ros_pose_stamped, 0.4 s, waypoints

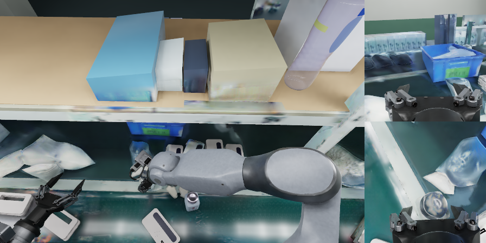R 460 103 68, 19 36 -91, 88 -47 0, 80. L 413 342 212, 93 -22 -29, -23 -97 0, 90. Camera 195 -60 869, 59 2 -81, 3 -100 0
right_pose: {position: {x: 0.4602, y: 0.1028, z: 0.0684}, orientation: {x: -0.838, y: -0.505, z: -0.178, w: 0.106}}
right_gripper: {position: 0.0800}
left_pose: {position: {x: 0.4125, y: 0.3421, z: 0.2115}, orientation: {x: 0.799, y: -0.093, z: 0.591, w: 0.067}}
left_gripper: {position: 0.0898}

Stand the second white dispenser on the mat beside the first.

right_pose: {position: {x: 0.4597, y: 0.1033, z: 0.0687}, orientation: {x: -0.838, y: -0.505, z: -0.178, w: 0.106}}
right_gripper: {position: 0.0160}
